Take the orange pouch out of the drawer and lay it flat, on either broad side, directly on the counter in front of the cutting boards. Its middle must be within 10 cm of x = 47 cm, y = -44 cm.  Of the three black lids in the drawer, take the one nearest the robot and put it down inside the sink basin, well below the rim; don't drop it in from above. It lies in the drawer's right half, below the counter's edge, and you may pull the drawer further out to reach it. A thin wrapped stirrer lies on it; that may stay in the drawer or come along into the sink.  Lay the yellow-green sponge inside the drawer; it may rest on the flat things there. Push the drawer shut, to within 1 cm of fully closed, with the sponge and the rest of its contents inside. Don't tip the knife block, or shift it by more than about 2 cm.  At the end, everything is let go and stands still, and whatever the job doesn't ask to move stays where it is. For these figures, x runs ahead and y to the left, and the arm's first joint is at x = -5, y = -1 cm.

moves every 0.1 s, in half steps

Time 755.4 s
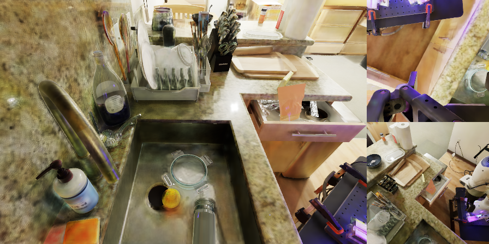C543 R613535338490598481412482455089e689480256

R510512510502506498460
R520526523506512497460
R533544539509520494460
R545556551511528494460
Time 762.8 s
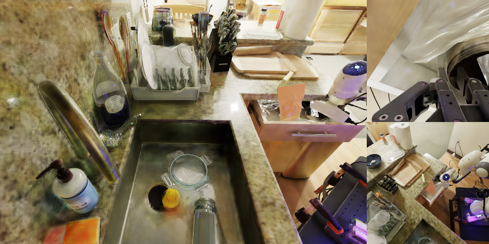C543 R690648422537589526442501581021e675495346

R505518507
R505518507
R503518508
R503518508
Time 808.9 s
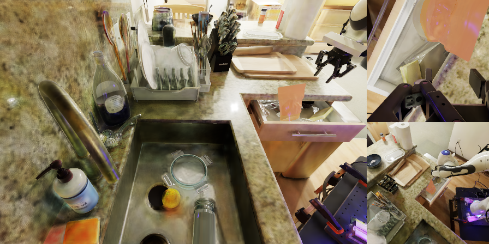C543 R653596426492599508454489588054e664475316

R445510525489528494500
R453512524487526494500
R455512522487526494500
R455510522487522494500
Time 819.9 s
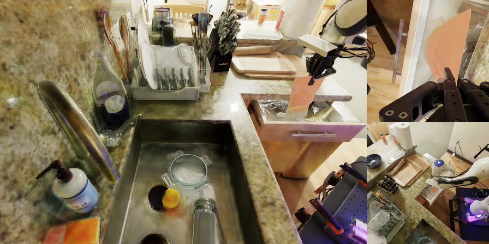C543 R636594415503600500479500598004e659473311

R494396511499498504496
R492400514497496507496
R492406514497496507496
R492432512497496507496
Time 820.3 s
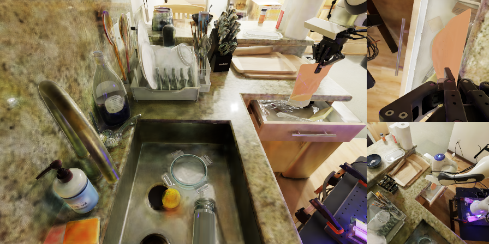C543 R637581416502600500480500598004e660472307

R491456510499496504496
R491476506499494504496
R490484504497494505496
R492486503497494505496
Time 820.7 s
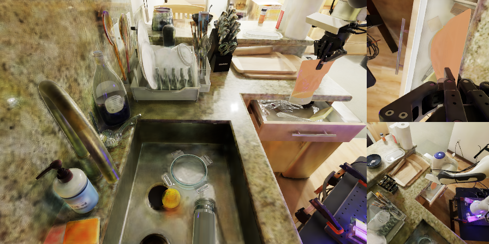C543 R636579416502600500480500598004e660472306

R493486505497494505496
R493486507499496504496
R495490505
R497496505
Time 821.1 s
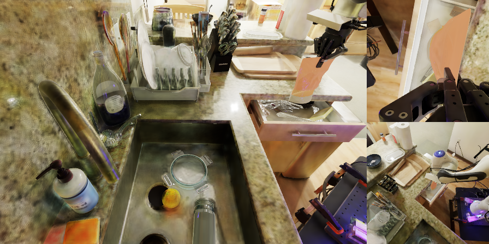C543 R635577417501600500478500597004e660472306

hold
hold
R500504502
R500504502
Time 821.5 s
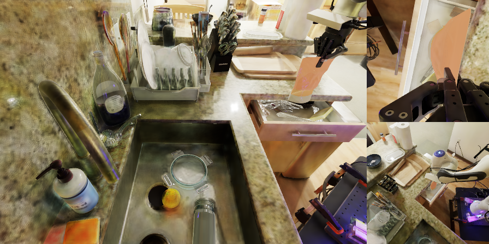C543 R635577417500600499477501597004e660472306

hold
hold
hold
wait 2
R517500507500492500496
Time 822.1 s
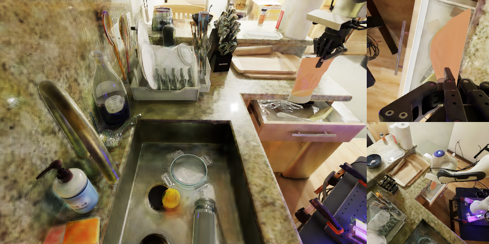C543 R635577417500600499477501597004e660472306

R535498516500482500496
R558498529500470500496
R573498536500462500496
R582500541500458500496
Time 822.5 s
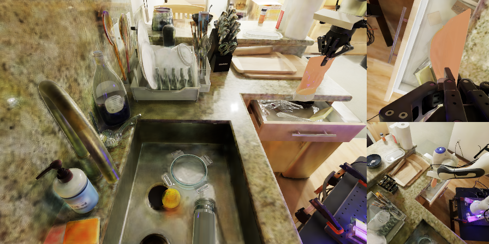C543 R643576421500600500463500593004e661472308

R584500542500456500496
R584500541498454498496
R582498541498454498496
R580498541498454498496
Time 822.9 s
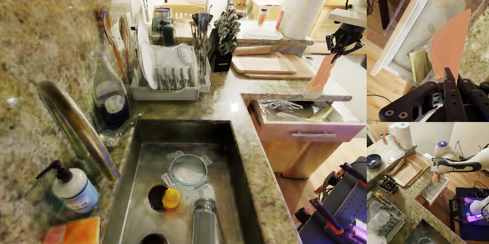C543 R656576427500600500443500582004e663473312

R580498543498454500496
R580500543498454500496
R581500545498454500496
R581500545500454500496
